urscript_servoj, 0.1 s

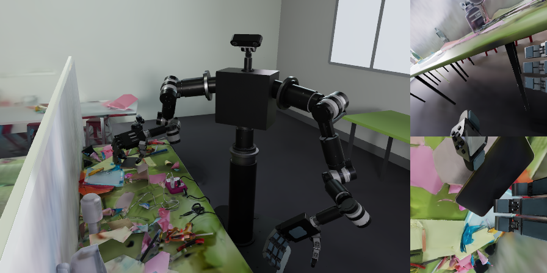R joints 60 -69 -89 -123 114 -66 -124, 320 -539 156, -28 -18 -94, -33 94 -8, 42, tips -106 -56 137, -129 -134 123, -81 -126 131, -58 -144 124. L joints -74 -66 -142 87 -66 -108 -2, 472 433 -14, 88 34 -33, 32 -94 -9, 114, tips -111 41 144, -161 175 130, -135 196 130, -109 215 122. Torso joints 35. Base. Camera 1522 565 878, -83 -44 -34, -47 88 0
servoj([1.0403, -1.2050, -1.5613, -2.1411, 1.9829, -1.1496, -2.1584]) # right
rq_move(162) # right
set_thumb([-0.106, -0.056, 0.137]) # right
set_index([-0.129, -0.134, 0.123]) # right
set_middle([-0.081, -0.126, 0.131]) # right
set_ring([-0.058, -0.144, 0.124]) # right
servoj([-1.2968, -1.1494, -2.4740, 1.5115, -1.1589, -1.8921, -0.0415]) # left
rq_move(0) # left
set_thumb([-0.111, 0.041, 0.144]) # left
set_index([-0.161, 0.175, 0.130]) # left
set_middle([-0.135, 0.196, 0.130]) # left
set_ring([-0.109, 0.215, 0.122]) # left
set_torso([0.035])
set_base([0.000, 0.000, 0.0000])

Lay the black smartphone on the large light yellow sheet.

servoj([0.7964, -1.1195, -1.5070, -2.1627, 1.9395, -1.1409, -1.9235]) # right
rq_move(166) # right
set_middle([-0.082, -0.127, 0.131]) # right
set_ring([-0.058, -0.145, 0.124]) # right
set_index([-0.161, 0.174, 0.130]) # left
set_base([0.000, 0.000, 0.0002])
